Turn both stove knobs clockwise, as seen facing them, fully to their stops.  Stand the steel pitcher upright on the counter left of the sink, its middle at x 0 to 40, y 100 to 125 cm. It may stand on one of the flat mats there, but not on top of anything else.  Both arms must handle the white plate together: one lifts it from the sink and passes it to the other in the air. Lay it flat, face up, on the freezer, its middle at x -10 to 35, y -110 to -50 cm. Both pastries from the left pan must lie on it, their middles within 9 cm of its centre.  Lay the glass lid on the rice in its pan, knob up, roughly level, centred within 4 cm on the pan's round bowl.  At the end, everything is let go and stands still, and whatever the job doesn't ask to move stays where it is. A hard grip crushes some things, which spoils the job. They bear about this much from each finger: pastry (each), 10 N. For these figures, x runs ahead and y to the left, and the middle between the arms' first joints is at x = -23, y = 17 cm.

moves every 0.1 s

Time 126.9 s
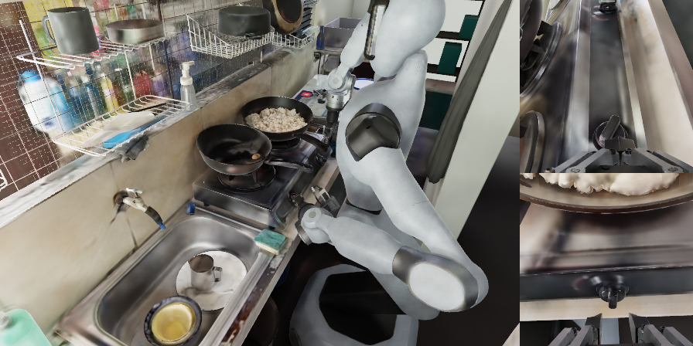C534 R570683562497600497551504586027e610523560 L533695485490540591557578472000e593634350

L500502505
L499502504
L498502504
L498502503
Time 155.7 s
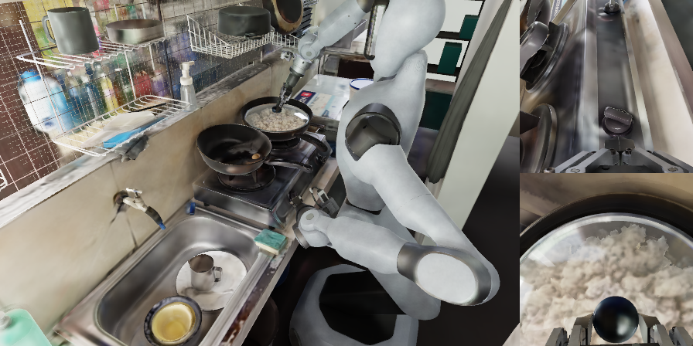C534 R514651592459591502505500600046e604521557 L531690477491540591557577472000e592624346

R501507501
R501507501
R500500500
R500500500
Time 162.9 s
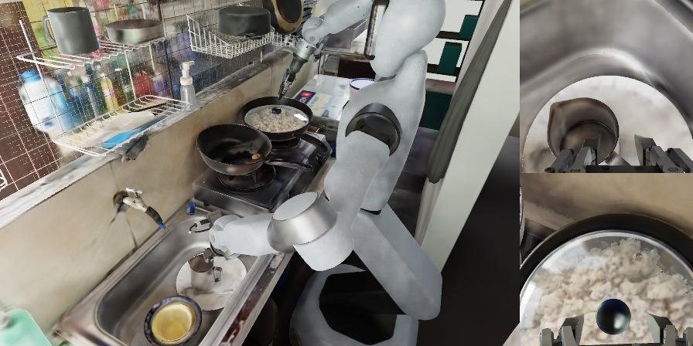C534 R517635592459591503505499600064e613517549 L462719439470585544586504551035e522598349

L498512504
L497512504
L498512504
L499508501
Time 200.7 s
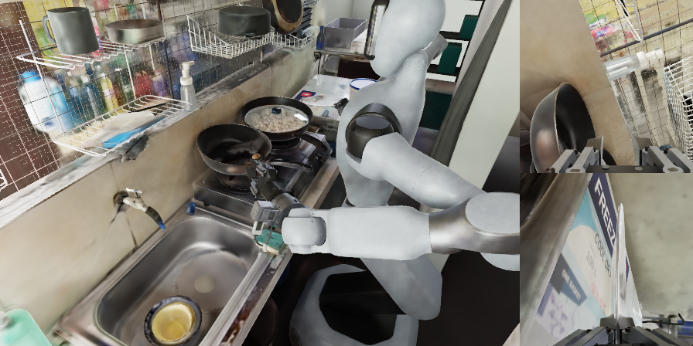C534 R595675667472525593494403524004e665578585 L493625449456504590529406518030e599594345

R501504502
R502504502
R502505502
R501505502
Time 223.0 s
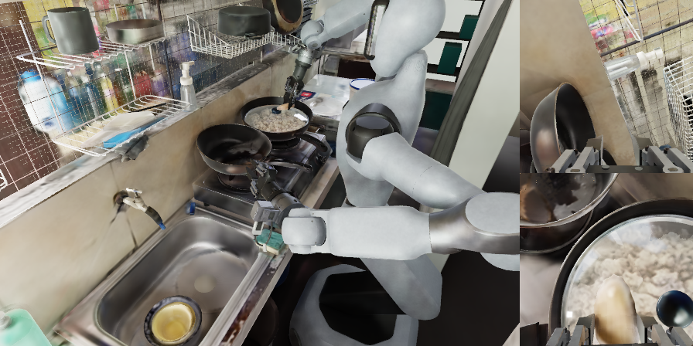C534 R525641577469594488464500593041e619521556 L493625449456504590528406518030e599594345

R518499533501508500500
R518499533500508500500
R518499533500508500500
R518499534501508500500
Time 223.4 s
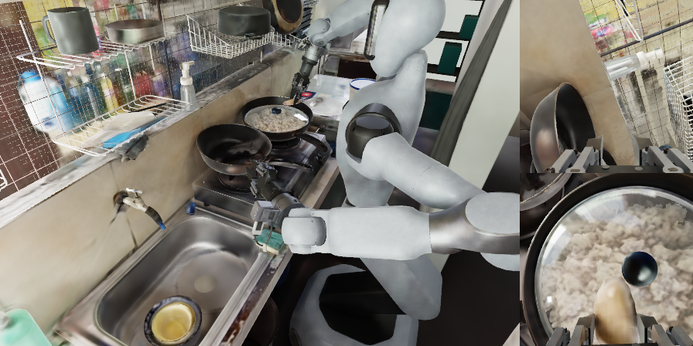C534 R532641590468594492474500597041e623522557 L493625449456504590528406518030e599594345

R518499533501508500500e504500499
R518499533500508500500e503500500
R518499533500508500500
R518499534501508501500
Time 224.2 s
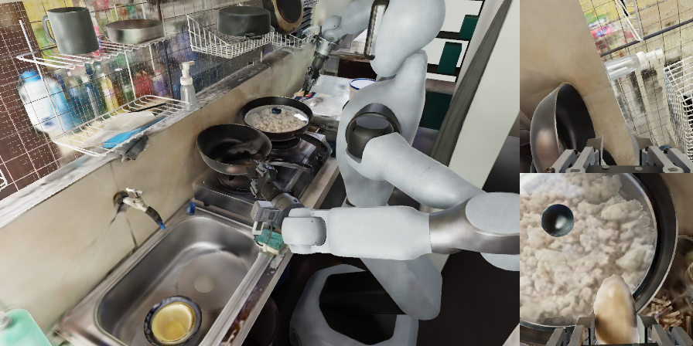C534 R547641615466594499496500600041e628524561 L493625449456504590528406518030e599594345

R519501534501508500500
R519502533500508500500
R520503533500507500500
R520505533501507499500
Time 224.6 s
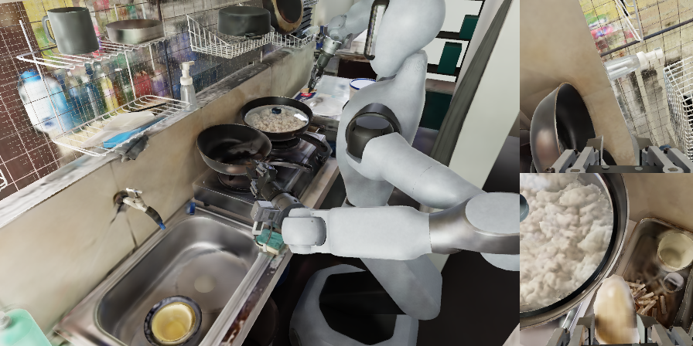C534 R555642627466594502506500600041e629527564 L493625449456504590528406518030e599594345

R519506533501507499500e496505509
R519507533501507500500
R519508533500507500500
R519509532500507500500
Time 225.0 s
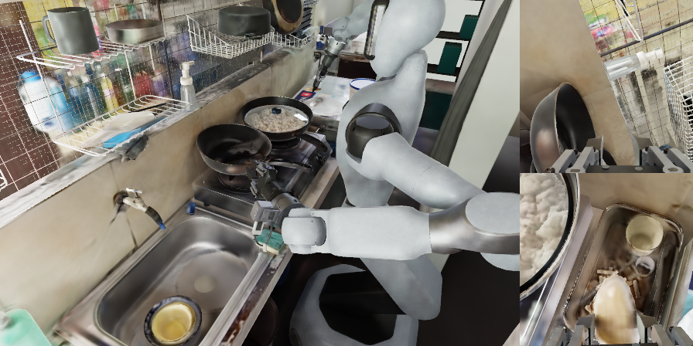C534 R562645640466594505516500599041e629530569 L493625449456504590528406518030e599594345

R519509532500507500500
R519510532500506500500
R518510532501506499500
R519511532501506499500
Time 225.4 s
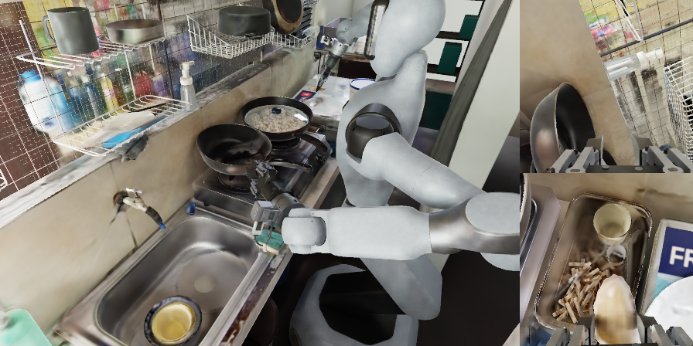C534 R569649652467594508524500597041e629535575 L493625449456504590528406518030e599594345

R519511532501506500500
R519512531500506500500
R518511531500506499500
R519511532501506499500
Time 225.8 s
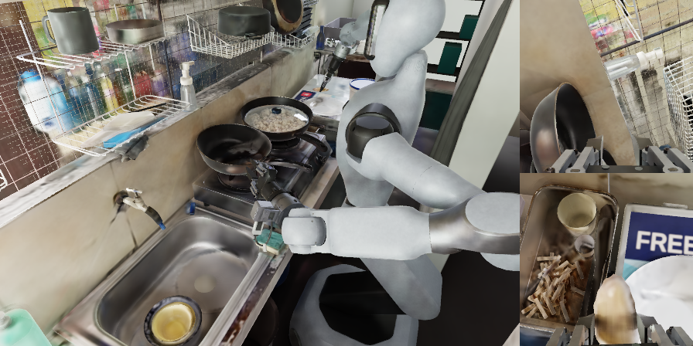C534 R576655664468594511532500595041e629542581 L493625449456504590528406518030e599594345

R518511532501506500500
R518511531500506500500
R518511531500506500500
R517510532501506500500
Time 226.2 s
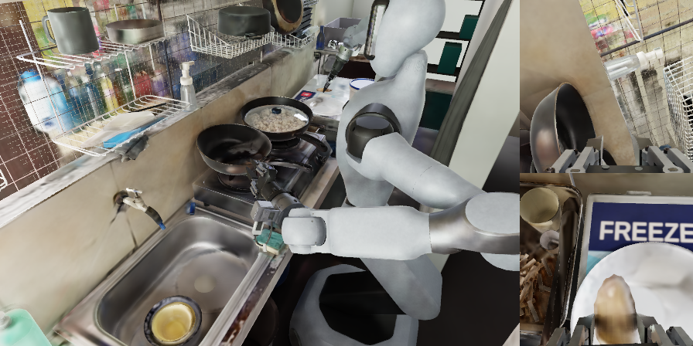C534 R583660676468594513540500592041e629550588 L493625449456504590528406518030e599594345

R518511531501506500500
R517513530501505500500
R517516529501505499500
R510510518500503499500
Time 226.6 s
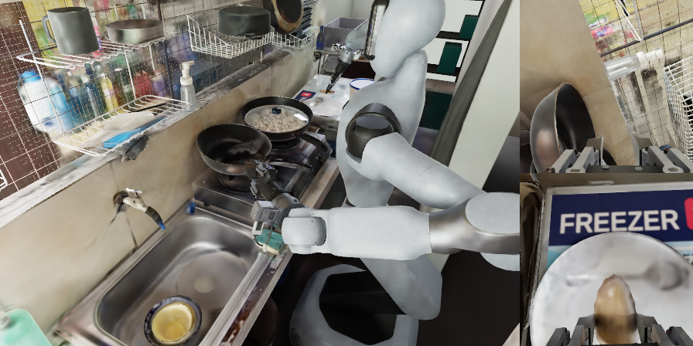C534 R589666686470594516546500589041e629559594 L493625449456504590528406518030e599594345

R507511513
R507514515501501500500
R510517513
R505508508e494508505
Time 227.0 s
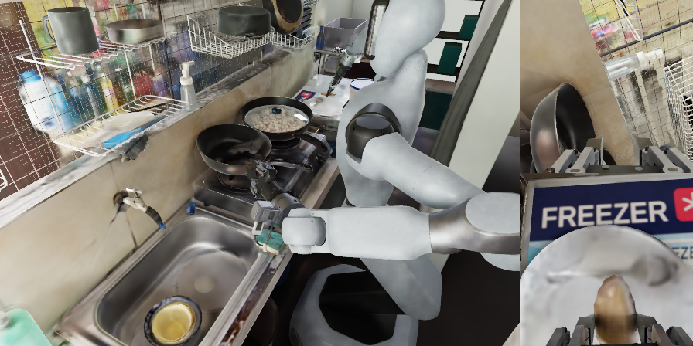C534 R592671691469594516547500588041e628565597 L493625449456504590528406518030e599594345

R503506507e493506504
R504508506
R504510505
R502508505
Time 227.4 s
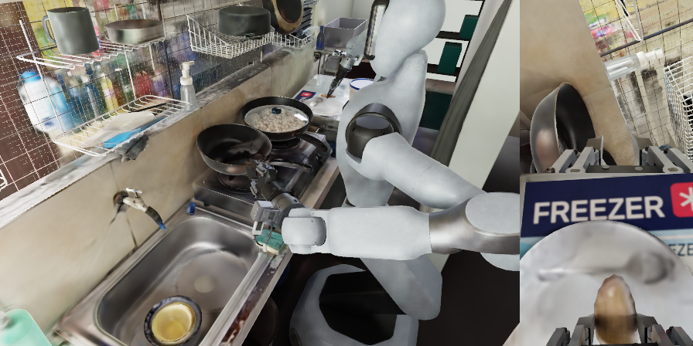C534 R593675692470594516547500588041e627568598 L493625449456504590528406518030e599594345

R502505504
R502504504
R502504504
R502505503
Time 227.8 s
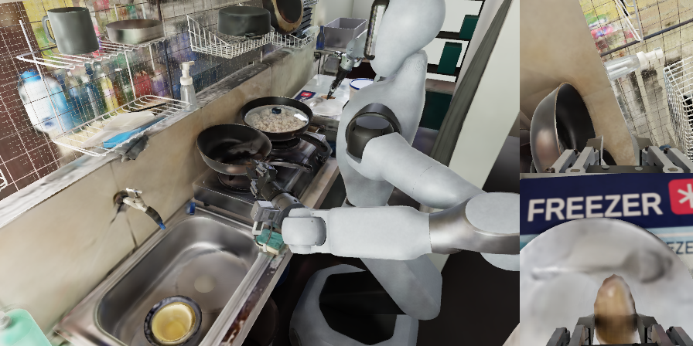C534 R593677693470594516547500588041e626570599 L493625449456504590528406518030e599594345

R501504503
R501503503
R501501502
hold
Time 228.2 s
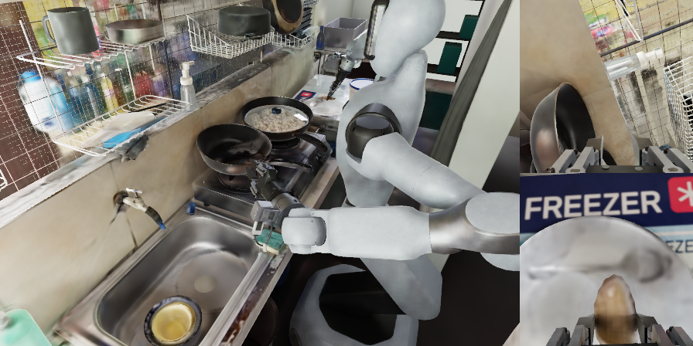C534 R593678694470594516547500588041e626572600 L493625449456504590528406518030e599594345

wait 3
R501507503
R501514505
R501519505
R500518506
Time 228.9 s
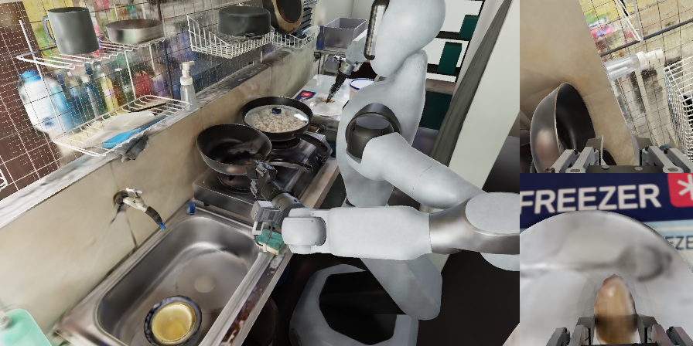C534 R593684696470594516547500588041e625576601 L493625449456504590528406518030e599594345

R500510504500500500515
R501503502500500499515
R500499501500500500511
hold
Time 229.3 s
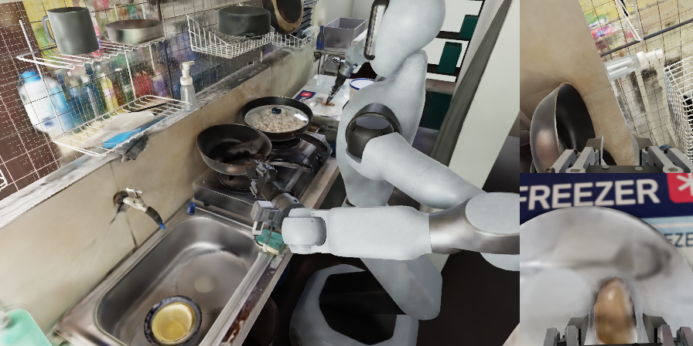C534 R594686696470594516547500588056e624578602 L493625449456504590528406518030e599594345

hold
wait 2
R501488499
R503475498
R504469498
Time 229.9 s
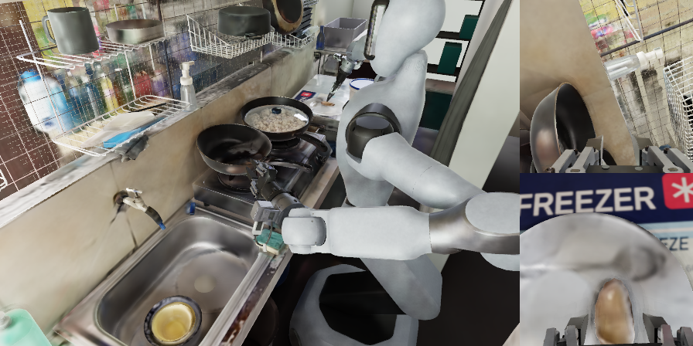C534 R594679696470594516547500588056e625575601 L493625449456504590528406518030e599594345

R504469497
R503483498
R500495499
R501502498
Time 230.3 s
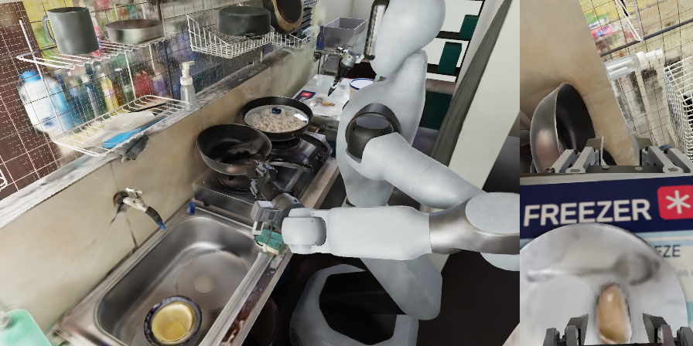C534 R595672696469594517547500588056e627570599 L493625449456504590528406518030e599594345

R501502498
R501502499
hold
hold
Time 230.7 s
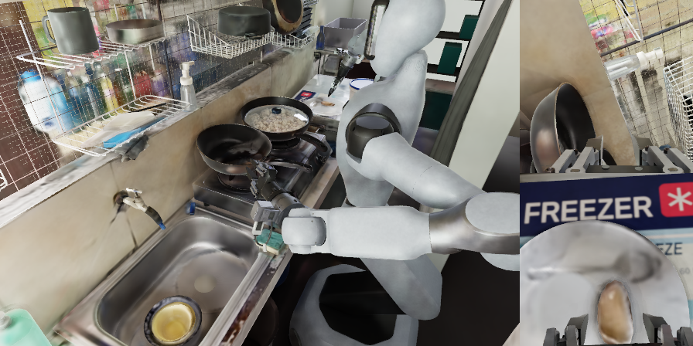C534 R595673695470594516547500588056e627569599 L493625449456504590528406518030e599594345

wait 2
R494494488500498500500
R488489476500496499500
R482486470500494500500
R484488468500494500500
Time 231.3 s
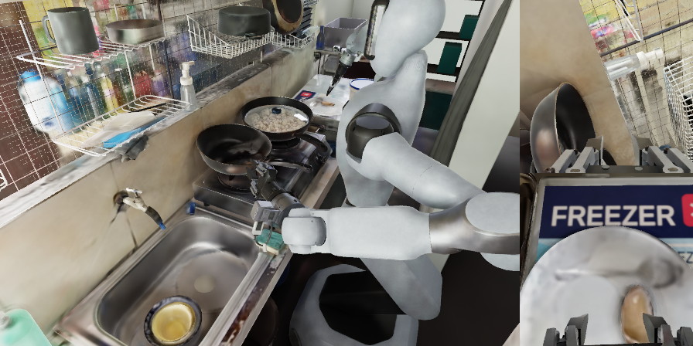C534 R590668687470594515542499591056e628560595 L493625449456504590528406518030e599594345

R485490467499495500505
R484489467499495500505
R485489469499495500505
R485489469499494500500
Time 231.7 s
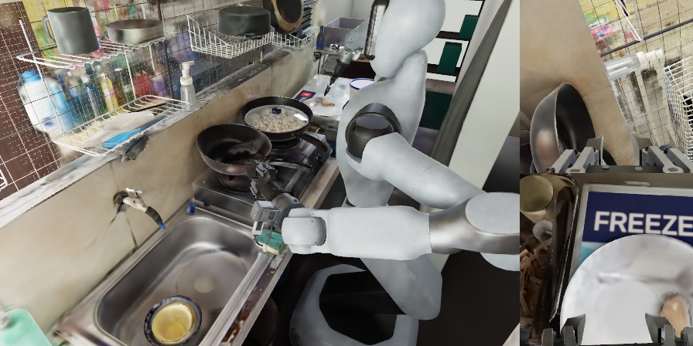C534 R584663675469594512535499594061e629550588 L493625449456504590528406518030e599594345

R485489469500494500500
R484488469500495500500
R485488468500495500500
R485488469500494500500
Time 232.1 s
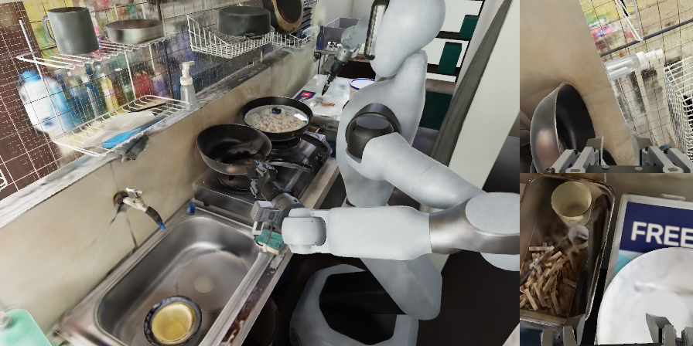C534 R578658663468594511528499596062e629542582 L493625449456504590528406518030e599594345

R485489469499494500505
R485489469499495500505
R484488469500495500505
R484488469500495500500
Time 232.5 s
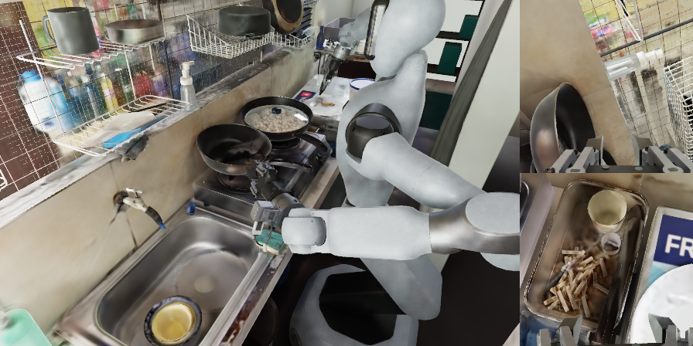C534 R572653651468594508521499598068e628535575 L493625449456504590528406518030e599594345

R484489469500494500500
R483489469500494500500
R483489469500495500500
R483490469500495500500
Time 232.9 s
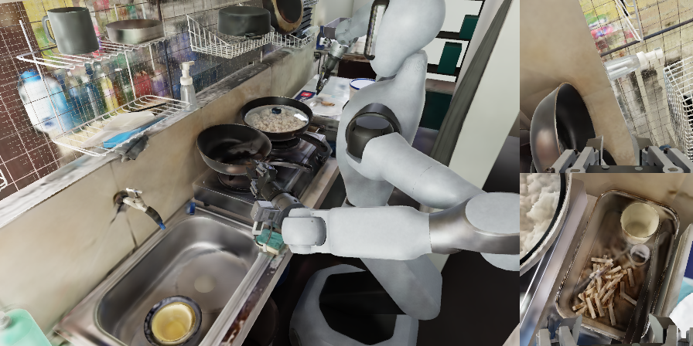C534 R565648639468595506513498599068e628529568 L493625449456504590528406518030e599594345

R483491468499495500500
R482492468499495500500
R482492469500495500505
R482493469500495500505
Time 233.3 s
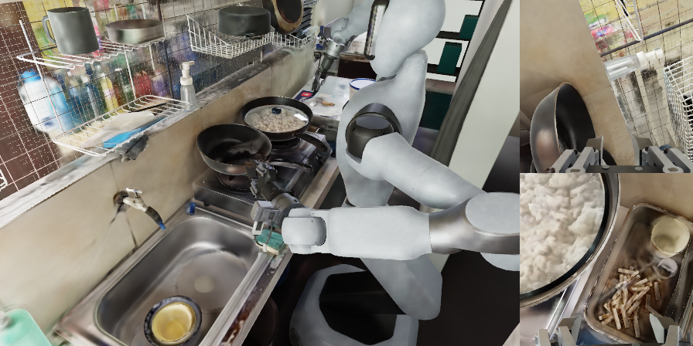C534 R558645626468595503506499600071e627525562 L493625449456504590528406518030e599594345

R481493468500495500500
R481494468500496500500
R481495468500496500500
R482496468499495500500
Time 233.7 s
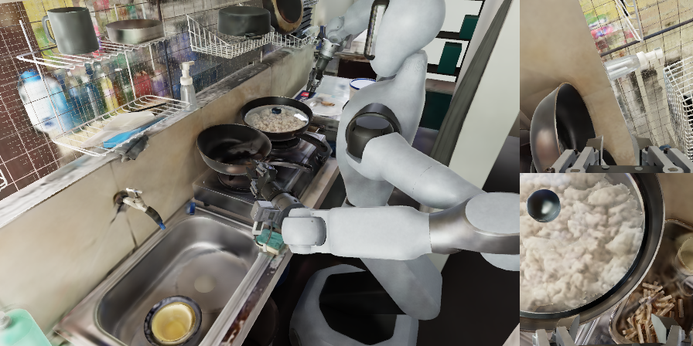C534 R550642614468595501500498600073e626522556 L493625449456504590528406518030e599594345

R481497469499495500500
R481497469500496500500
R481498469500496500500
R481499468500496500500
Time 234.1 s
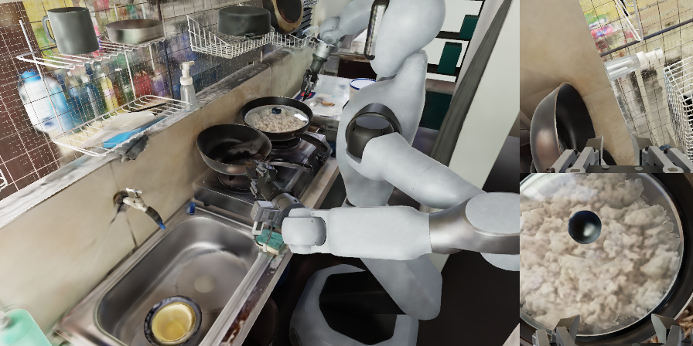C534 R542641602468595499494499600073e624520552 L493625449456504590528406518030e599594345

R481500469500496500500
R481500469500495500500
R481501469500496500500e486494488
R481501469499496499500e484494488
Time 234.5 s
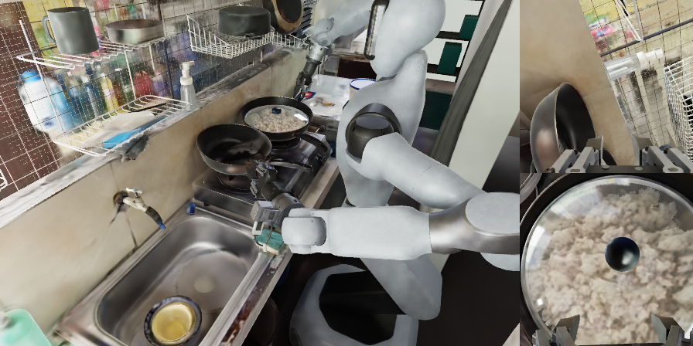C534 R534640590468595498488499599073e620518548 L493625449456504590528406518030e599594345

R482501469500496499500
R482501469500496500500
R482501469500496499500
R482502470500496499500
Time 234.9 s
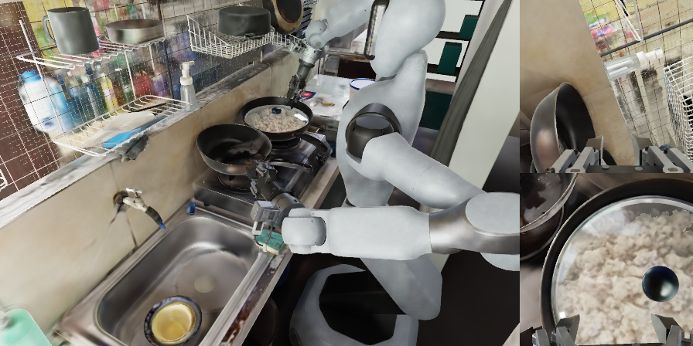C534 R526640578469595496483498599073e615516545 L493625449456504590528406518030e599594345

R481501470500496500500
R482501469499496500500
R482501469500496499500e491500500
R482501470500496499500e491501501
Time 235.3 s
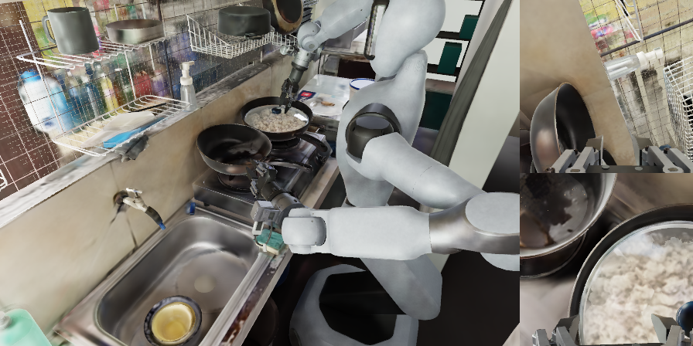C534 R518640565470595494478499598073e611515543 L493625449456504590528406518030e599594345

R480501468499495500500
R481501471500496500500
R480500471501496500500
R480499471500496500500e488501500
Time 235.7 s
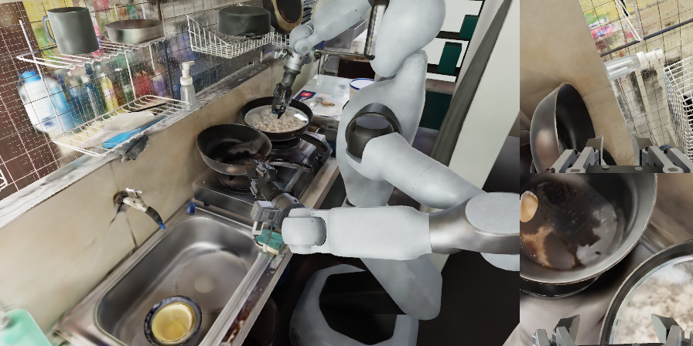C534 R511640553470595493472499596073e605515540 L493625449456504590528406518030e599594345

R480500471500496500500e489502504
R480499471500496500500
R480499470500496500500
R479499471500496500500
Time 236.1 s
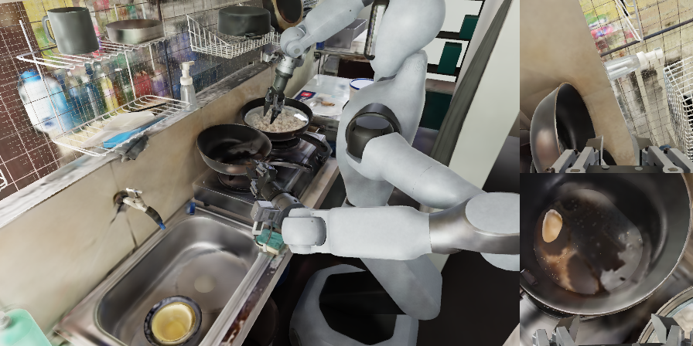C534 R503640541471595491467499594073e599516539 L493625449456504590528406518030e599594345

R480501472500496500500e484504504
R480503472500497500500e484505508
R481507470499497500500
R481510471500497500500
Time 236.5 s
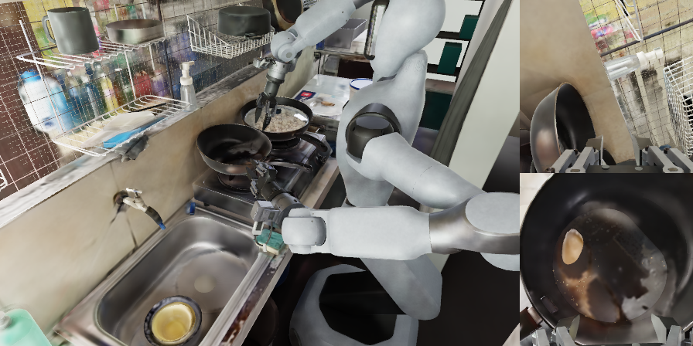C534 R495642529472595489463499593073e591518540 L493625449456504590528406518030e599594345

R483516474
R484519475500498500500e475511513
R486523477e475515521
R486523475499498500500
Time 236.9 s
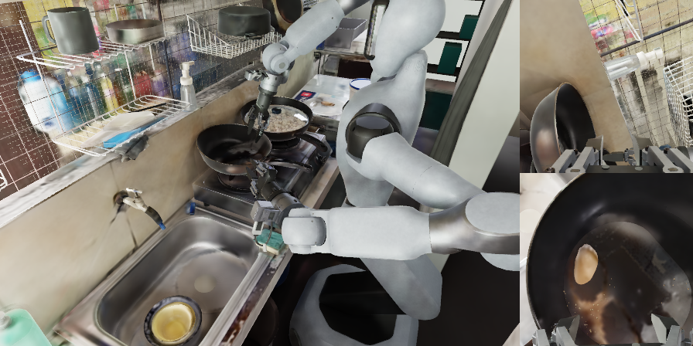C534 R488650520472595489461499592073e581522542 L493625449456504590528406518030e599594345

R488522478
R490518482e479515514
R491515486e483516523
R495508490
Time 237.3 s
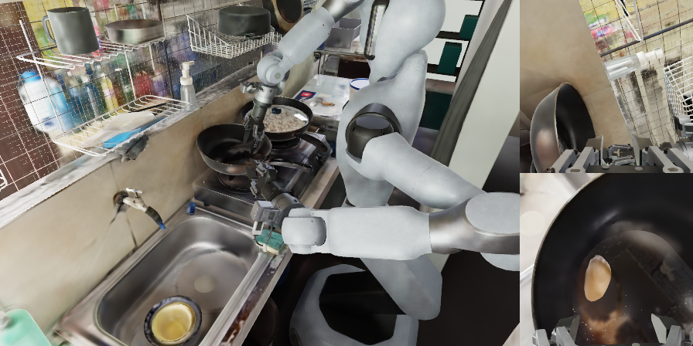C534 R485657513472595489460498592073e573527546 L493625449456504590528406518030e599594345

R496506492499499500500
R495506493e492510513
R495508493e491512517
R496506493
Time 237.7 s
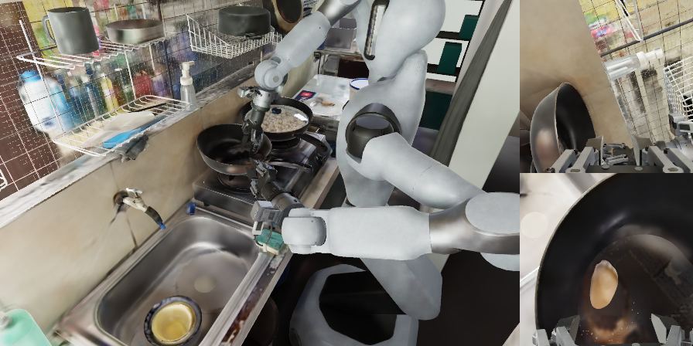C534 R483660511472595489459499591073e569530550 L493625449456504590528406518030e599594345

R497504495
R497504496
R497504496e495509512
R497504496e495511515
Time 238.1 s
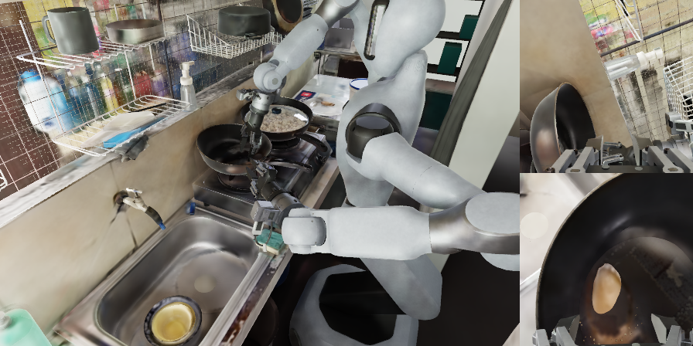C534 R482662510472595489459498591073e568532551 L493625449456504590528406518030e599594345

R498503495
R499502497
hold
Re499503504
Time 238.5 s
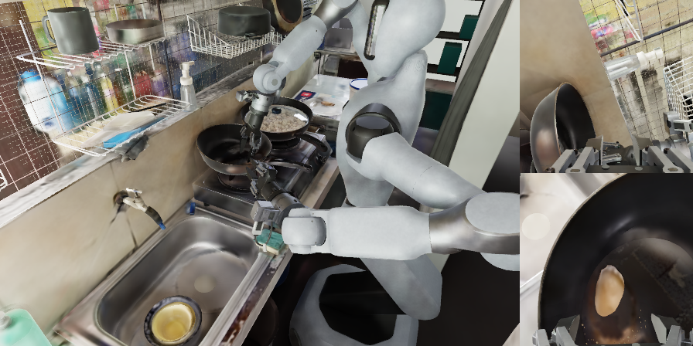C534 R482662508472595489459499591073e567534553 L493625449456504590528406518030e599594345

Re499503504
hold
hold
hold
R498501500
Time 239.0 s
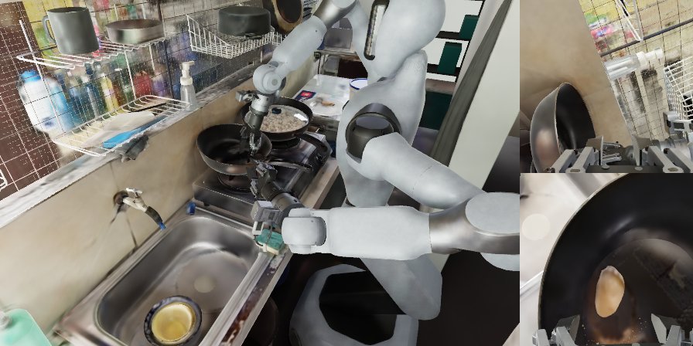C534 R481663508472595489459499591073e566535554 L493625449456504590528406518030e599594345

R496503499499499500500
R496504498
R497503498
R497503498e497507508
